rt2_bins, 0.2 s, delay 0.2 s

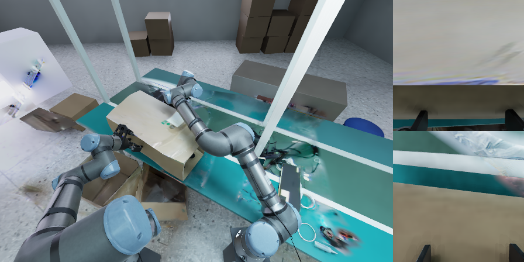R 756 104 206, -25 46 -86, -52 -81 -28, 88. L 501 284 227, 56 -28 -78, -57 -82 -11, 88. Camera -92 -45 989, 66 -3 -75, -5 -100 -1

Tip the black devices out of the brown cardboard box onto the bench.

0 126 127 131 129 127 134 0 122 122 130 130 126 133 0
